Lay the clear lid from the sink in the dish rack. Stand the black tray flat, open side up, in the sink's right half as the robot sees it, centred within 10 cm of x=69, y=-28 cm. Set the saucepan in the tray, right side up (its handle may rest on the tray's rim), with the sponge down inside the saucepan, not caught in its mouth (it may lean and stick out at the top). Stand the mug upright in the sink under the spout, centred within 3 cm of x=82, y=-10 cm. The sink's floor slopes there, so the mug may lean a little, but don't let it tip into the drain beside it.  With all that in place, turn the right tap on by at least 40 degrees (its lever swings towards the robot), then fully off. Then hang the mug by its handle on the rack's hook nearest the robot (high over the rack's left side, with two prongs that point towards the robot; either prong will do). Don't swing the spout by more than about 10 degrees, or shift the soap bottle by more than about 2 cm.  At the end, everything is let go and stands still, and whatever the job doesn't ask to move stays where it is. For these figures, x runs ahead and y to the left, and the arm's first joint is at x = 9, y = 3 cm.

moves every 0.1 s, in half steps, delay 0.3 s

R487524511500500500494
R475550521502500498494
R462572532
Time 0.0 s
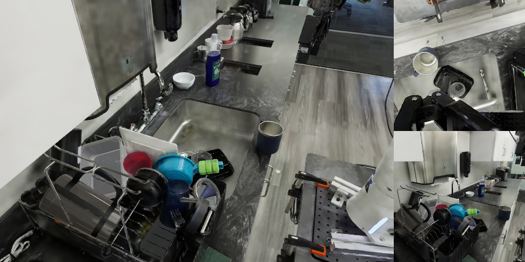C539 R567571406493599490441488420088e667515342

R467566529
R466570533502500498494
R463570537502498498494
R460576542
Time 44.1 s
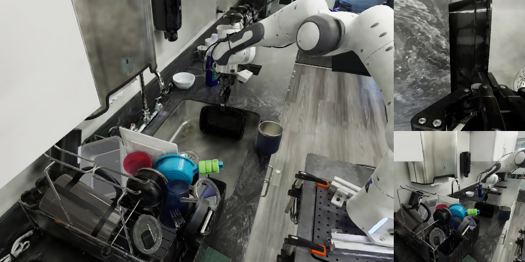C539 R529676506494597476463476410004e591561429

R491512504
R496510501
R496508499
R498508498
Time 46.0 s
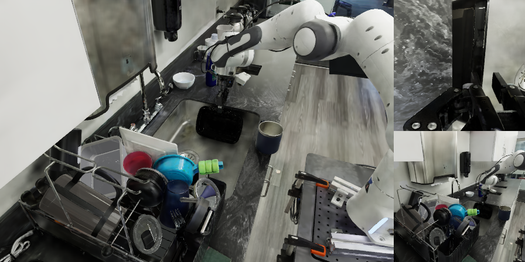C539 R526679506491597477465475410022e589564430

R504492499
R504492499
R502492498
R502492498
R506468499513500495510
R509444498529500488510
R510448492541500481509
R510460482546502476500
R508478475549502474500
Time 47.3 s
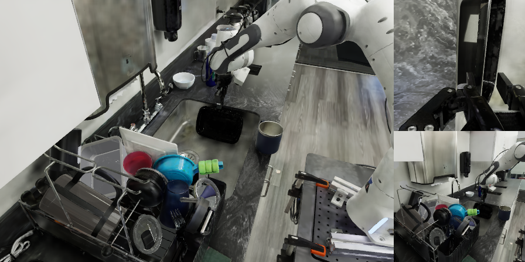C539 R526673509499600503464503407034e585550421

R499496487550502478505
R494496488552502479506
R492498492552500479500
R487502495554500479500
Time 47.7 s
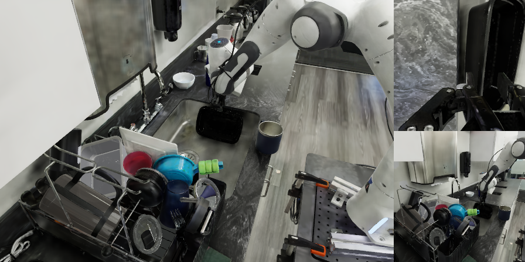C539 R528674507511595528466530411037e576545410

R482510498554498479500
R480518506554498479500
R477522511554496479500
R480532524548494480500
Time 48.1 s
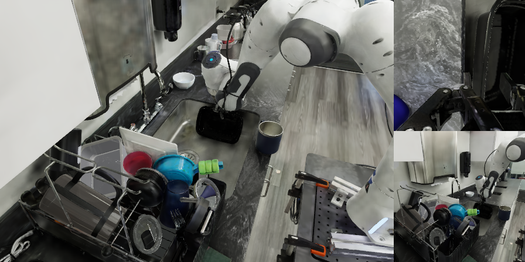C539 R529672505522582553469557424041e563547395

R481538531541492482500
R480540536534492485500
R474532535525492489500
R470528534523492491500
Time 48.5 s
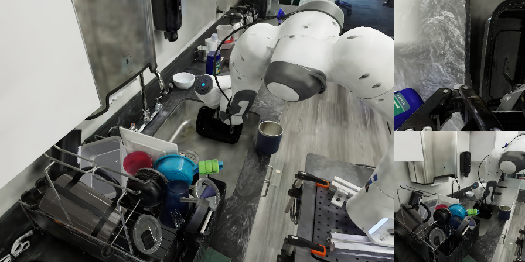C539 R531674505530567568474574438041e553557383

R467526529520492492500
R466524525518492492500
R467526521518492492500
R467528519519492490500
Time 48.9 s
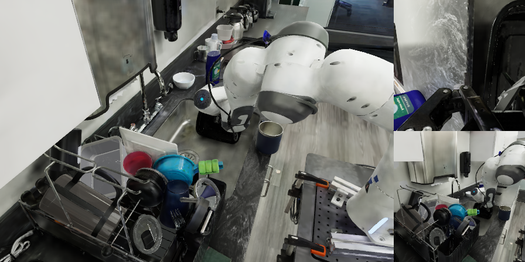C539 R533677508533560573477580444041e549565379

R469528518519492490500
R470526514516492491500
R469520509514494493500
R468516507510494494500
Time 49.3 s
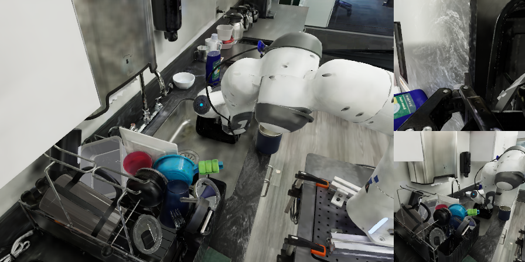C539 R533679511533555576479583449041e548571379

R468512505510494494500
R468512505508494494500
R470512504508494494500
R473512502507496495500
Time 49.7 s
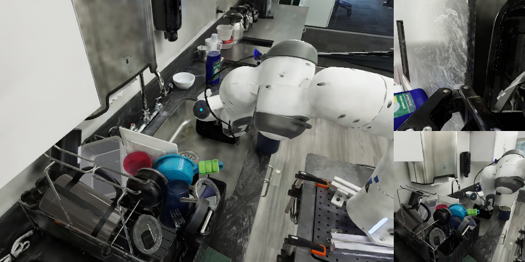C539 R533680511534553578480585451041e547574378

R480512500
R486508499
R494504499
hold
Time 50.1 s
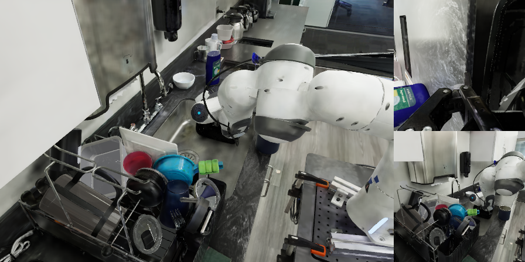C539 R530681512533550580483587453041e547577378

hold
hold
hold
hold
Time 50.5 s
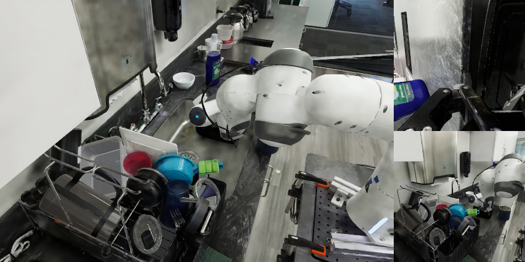C539 R529682512533549581484587454041e547578378

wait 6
R501502496
R501502496
R501502496
hold
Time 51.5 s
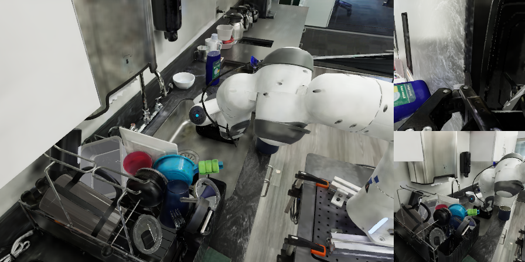C539 R529681512533549581483587454041e547578378

hold
hold
hold
R500500500498500500460
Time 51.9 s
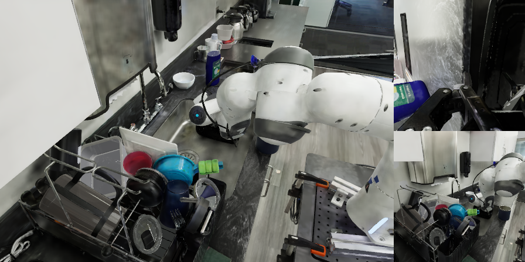C539 R529682512533549580483587454041e547578378

R500500500498500500460
R500500500498500500462
R500500502500498498471
R500504500500498500481
R502508498500500500486
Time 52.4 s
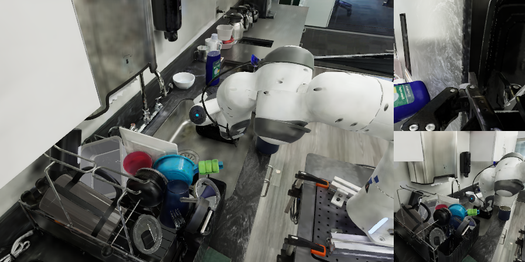C539 R529681512533549580483587453019e547577378

R504510499500500500486
R504510499500500500486
R504510499
R504510499
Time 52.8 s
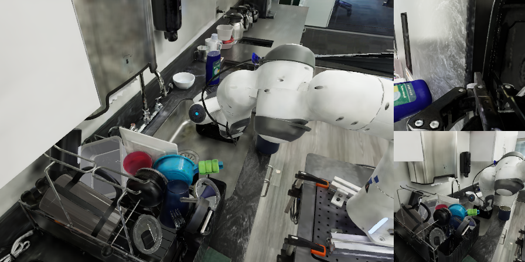C539 R529680512533550580483587453014e548574380

R504510499
R504510499
R498504489488504508490
R494498480474508515490
R491496469462512522490
R486492460455514529490
R482490453450516532490
R479488448449516534490
R483488449452516532490
R488488452454516531490
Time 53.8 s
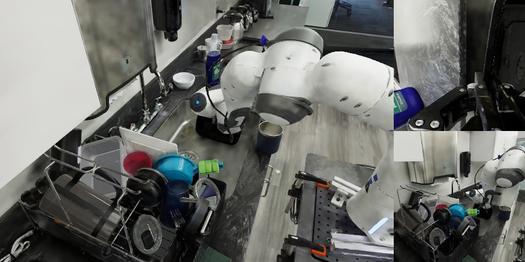C539 R528682509532566568472575440012e552565387

R494492454455516529490
R498494452455516527490
R500496453453518526490
R502498453453518526490
